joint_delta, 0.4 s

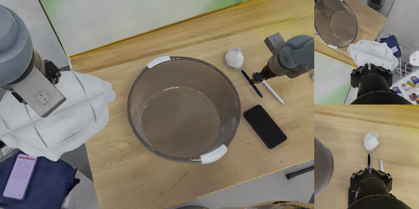R joints -114 -42 28 90 126 -18 -4, 462 -468 40, 24 3 -97, 9 -100 0, 11. L joints 82 54 -71 -106 -25 -18 68, 469 182 410, 32 3 -95, -39 92 -10, 10. Camera 119 63 948, 39 -16 -91, -37 -93 0

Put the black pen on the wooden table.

R468500514487501515501489 L500500500500500500500490
